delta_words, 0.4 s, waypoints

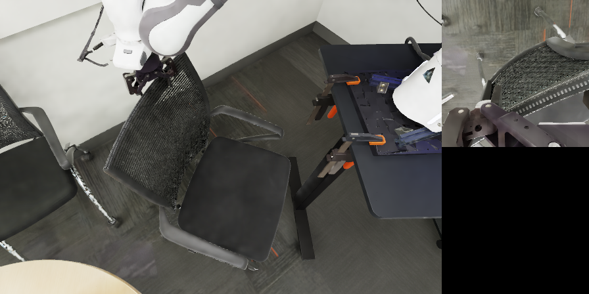R -198 590 520, 1 100 0, 83 -1 55, 88. Camera 755, 0 87 48, 100 0 0

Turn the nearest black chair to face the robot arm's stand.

R near 1 tipaway 0
